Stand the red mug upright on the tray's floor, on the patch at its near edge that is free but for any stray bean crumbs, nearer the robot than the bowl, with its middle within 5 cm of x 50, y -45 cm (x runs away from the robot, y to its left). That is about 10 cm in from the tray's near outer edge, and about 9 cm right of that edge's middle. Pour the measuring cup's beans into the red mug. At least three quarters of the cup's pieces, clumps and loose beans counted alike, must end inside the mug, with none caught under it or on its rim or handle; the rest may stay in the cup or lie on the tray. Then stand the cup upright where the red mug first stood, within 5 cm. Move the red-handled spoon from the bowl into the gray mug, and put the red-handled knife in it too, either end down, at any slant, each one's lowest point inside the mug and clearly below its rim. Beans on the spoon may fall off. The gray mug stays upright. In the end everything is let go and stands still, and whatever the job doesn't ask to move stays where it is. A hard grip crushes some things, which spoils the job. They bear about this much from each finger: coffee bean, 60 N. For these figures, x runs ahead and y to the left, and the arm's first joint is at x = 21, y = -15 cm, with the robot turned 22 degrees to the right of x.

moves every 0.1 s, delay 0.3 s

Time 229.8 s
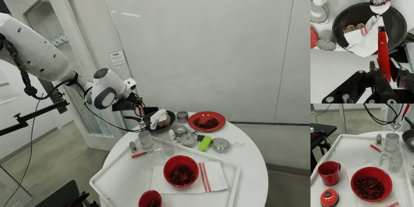C523 R455575435520579558406500534018e397467317

R500552494
R500550494501500497490
R500540496502500497490
R500531498502499497490
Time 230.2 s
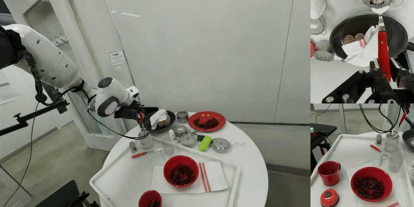C523 R454588434519580557406498534018e402472320

R501518500502499497490
R502509501502499496490
R504502502503499496490
R503499503503499496490
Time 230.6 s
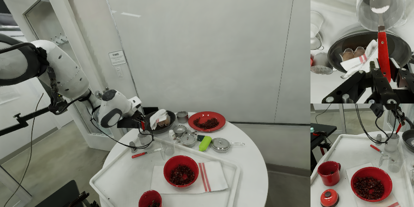C523 R453601432519581556406498535018e408478324

R503497503503499497524
R503496502502500497524
R503495502502500497524
R502496502502500497517
